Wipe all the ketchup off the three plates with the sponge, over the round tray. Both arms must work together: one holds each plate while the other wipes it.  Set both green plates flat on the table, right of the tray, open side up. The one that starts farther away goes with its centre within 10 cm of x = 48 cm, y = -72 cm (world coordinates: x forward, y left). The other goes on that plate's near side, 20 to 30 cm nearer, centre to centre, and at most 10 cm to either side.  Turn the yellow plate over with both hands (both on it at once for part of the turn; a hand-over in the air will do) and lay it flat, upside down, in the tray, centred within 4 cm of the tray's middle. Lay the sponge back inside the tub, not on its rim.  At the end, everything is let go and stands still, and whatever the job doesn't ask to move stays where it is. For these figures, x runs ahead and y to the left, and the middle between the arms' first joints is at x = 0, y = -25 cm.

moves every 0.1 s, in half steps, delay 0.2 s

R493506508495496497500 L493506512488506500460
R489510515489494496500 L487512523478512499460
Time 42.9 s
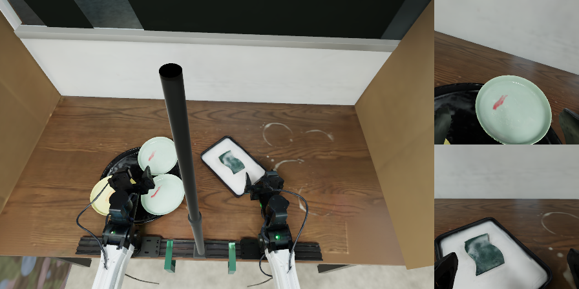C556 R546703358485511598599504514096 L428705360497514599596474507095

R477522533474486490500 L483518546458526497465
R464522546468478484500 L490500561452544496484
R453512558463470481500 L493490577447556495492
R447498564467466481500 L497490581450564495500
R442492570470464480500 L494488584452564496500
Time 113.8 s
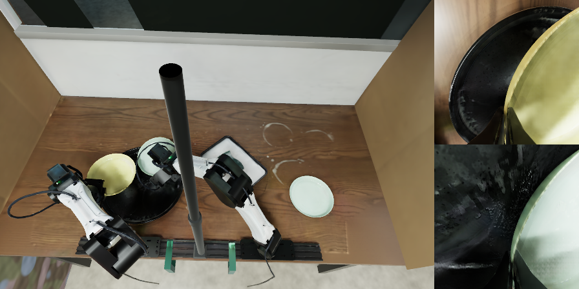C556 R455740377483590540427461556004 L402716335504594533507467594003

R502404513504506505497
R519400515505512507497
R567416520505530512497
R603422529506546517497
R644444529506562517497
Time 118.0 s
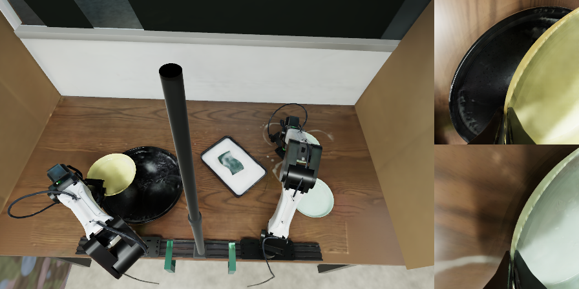C556 R591742398527595518577468555004 L402716335504594533507467594003

R500492504500500500523 L518476517513524537498
R500482509 L527470522516532553498
R499468511 L532470521514534561498
R499450518 L528472516512532564498
R491424520507498499500 L519474515512528567498
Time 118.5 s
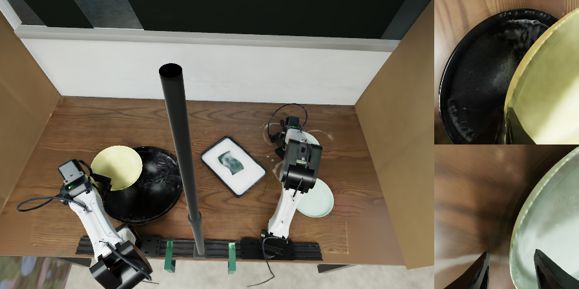C556 R590742397526595516577469555040 L406709340490589545531460586003

R483404518512496500500 L513472514516524569498
R453388510517484510500 L507472516517522572498
R425370510529472519500 L503468515517520574498
R384368505535454531528 L499464518518520577498
R353384487533442544528 L498460520522520579498
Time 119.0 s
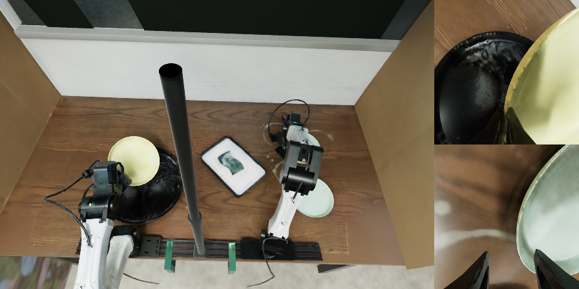C556 R588734394523596513578474557040 L416699346474570566572468562003

R333408469529432551514 L497456521522522582498
R326416465527428554500 L500456521521524584498
R322414461527426557500 L503458518519524587498
R320406460530426556500 L508462518517526591498
R320404457531424559500 L512468519515528591498
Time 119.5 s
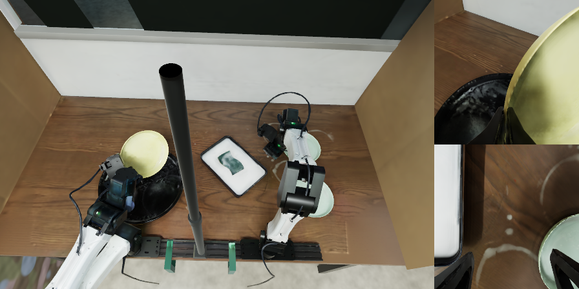C556 R562716392489593534563480575067 L422688354469540586593492537003

R322404454531426559500 L517472519511530594498
R322404449531426559500 L527476522507534596498
R324402446531426559500 L538480526507538596498
R327396445533426560500 L548480529507542596498
R331394441532428562500 L557480533508548595498
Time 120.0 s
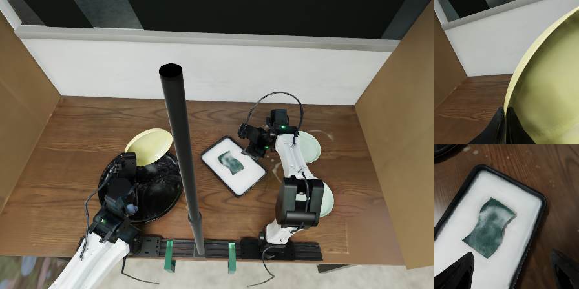C556 R530701385444576533533484593067 L426676358474505597592532523003

R334394435530428561500 L565478535510552591498
R340396429525430561500 L573482537511556589498
R351412434520438553500 L573496533507552577498
R364432439511446545500 L567504524506546563498
R399466451498464529500 L553508512502534540498
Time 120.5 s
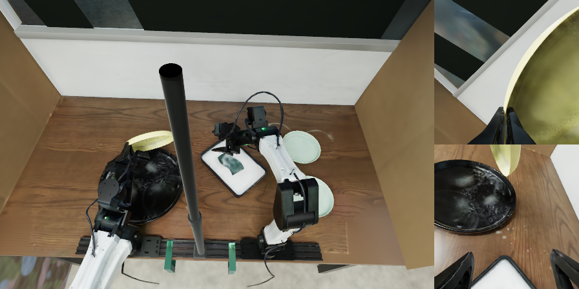C556 R497684379411544515499466594067 L432665364498486599567573512003

R430492462488478516500 L535508504501522523498
R464500475487488506500 L523506499500514512498
R481502480489492503500 L511506501499506506498
R490500485492494502500 L506506501
R492496486494494503500 L503506502
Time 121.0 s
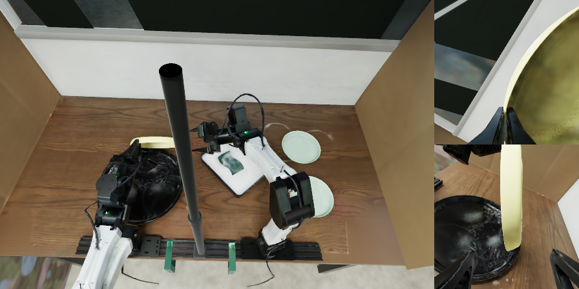C556 R480678374404529500488460591067 L439665366517486597551586504003

R492496486496494502500 L503504502
R492498486496494502500 L502504501
R494498487
R496498491
R499500495
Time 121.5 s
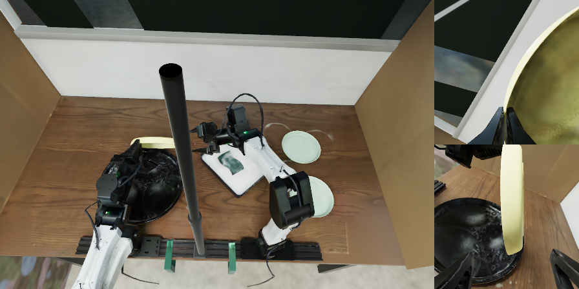C556 R480678373404528498487462592067 L440666367518486597550587503003

hold
hold
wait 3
R486498501503500499500
R469496501505498499500
R454498504505498499500
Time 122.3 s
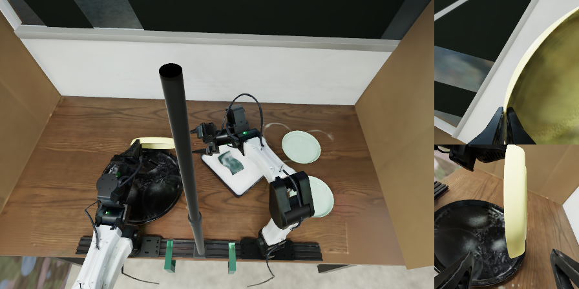C556 R479678371404528496486463592067 L440666367518487597550587503003

R449500512506500497500
R460496518505504499500
R469488522507506499500
R484480523509506500500
R490478522507506499500
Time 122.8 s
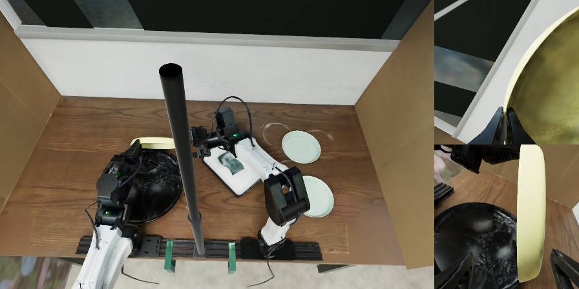C556 R471681369405529492481464591067 L440666367518487597550587503003

R494476522509506500500
R495476520511506501500
R495476518509504500500
R495476518509504500500
R497480514508504502500
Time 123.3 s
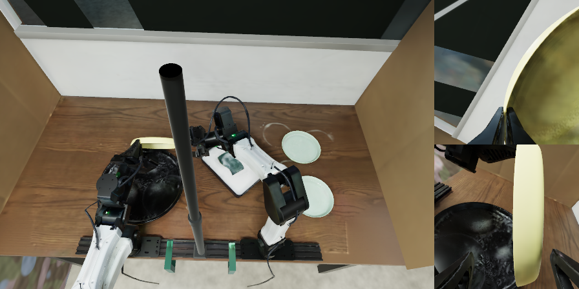C556 R470681370405529493482464592067 L440666367518487597550587503003

R500492509
R500498504
hold
hold
hold
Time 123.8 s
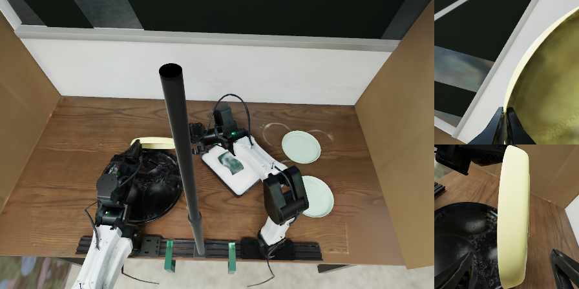C556 R469679372404529495484461591067 L440666367518487597550587503003

hold
hold
R500500500500498500460
R500500500500500500460
R500500500500500500460
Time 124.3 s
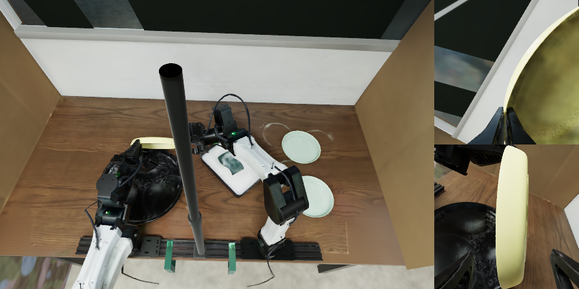C556 R469678372404529496484460590058 L440666367518487597550587503003

R500500500500500500472
R502500501500500500478
R502500501500500500478
R502500501500500500478
hold
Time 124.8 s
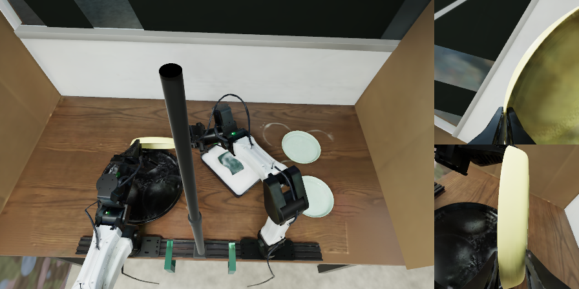C556 R469679372404529495484461590024 L440666367518487598550586503003

hold
L502500501502502501532
L502500501502502501532
L502502501500502500520
R499498497500498500479 L499504502
R499498497500498500480 L499504502
R499498497500498500480 L496504502
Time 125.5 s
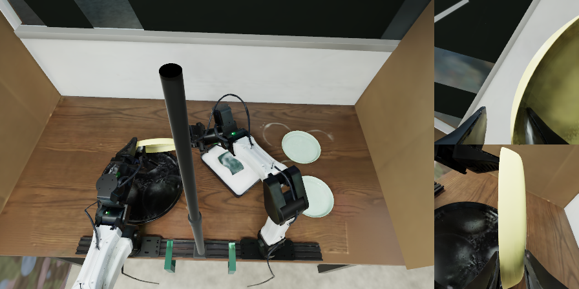C556 R469679372404529496484461591022 L440666366519486597550586503033

L496506491
L493508480
L483510458500494500500
L473514446500492500500
R494506494507500499490 L441514446500476500500
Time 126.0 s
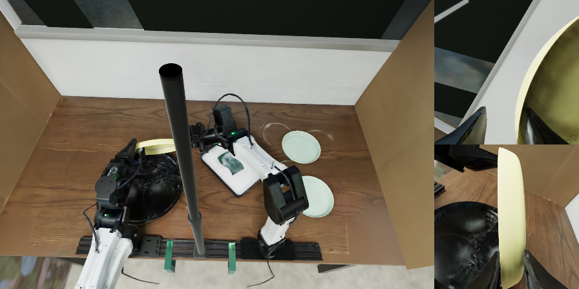C556 R469679372405530496484461591021 L440665364519486597550587503033

R487518490515500497490 L414512453501462498500
R470550480534504489490 L371506463501438498500
R455584465548508481490 L349508469499428497500
R448610454559512474490 L370510477498438499500
R450610455570514471485 L402510483497454498500
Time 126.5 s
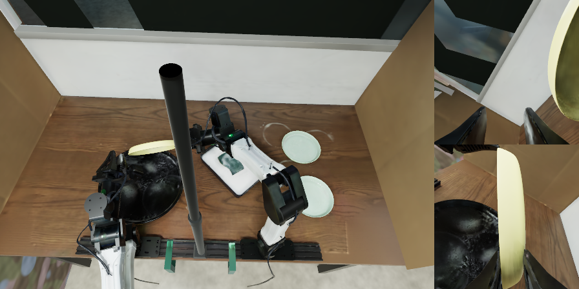C556 R465681370405530497482450585018 L421666354490485598547586518034

R452608463577518470500 L449514496495478497500
R457610471578522468500 L476518505495490497500
R461618475578524468500 L494514506
R500500500500500500500 L500500500500500500500
R500500500500500500500 L500500500
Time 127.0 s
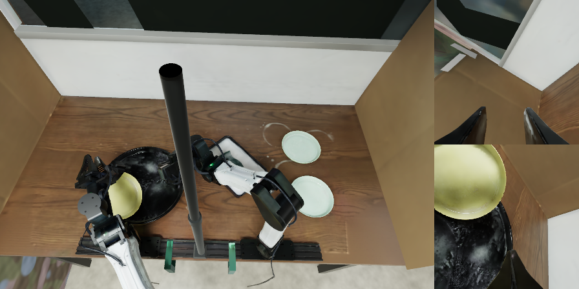C556 R449698358408537513475419553000 L405666350465484592540586530034

R501468507501500510500
R487476490508500509500
R497490494
R501492498
R504496498
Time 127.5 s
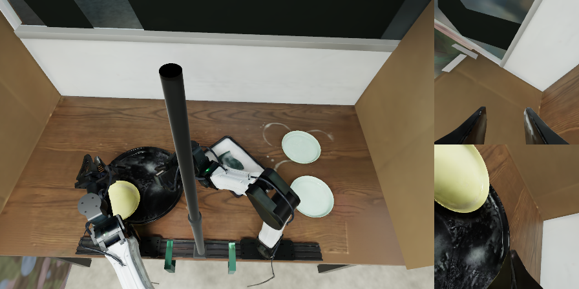C556 R447700357408537514474417549000 L405666350465484592540586530034

R504496498
R504498498
R505500499
R505500499
R505502499 L500496500
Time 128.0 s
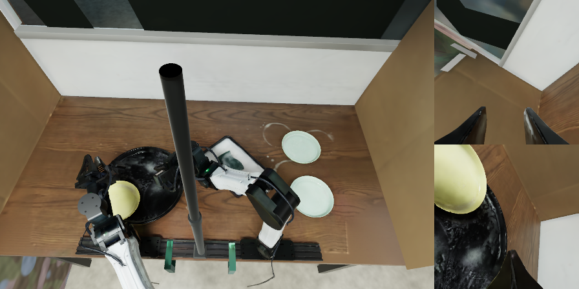C556 R447699357408536514475416548000 L405666350465485592540586530034

R504502498 L500496500
R504504498 L500496500
R503504499 L501496498
L501496498
hold
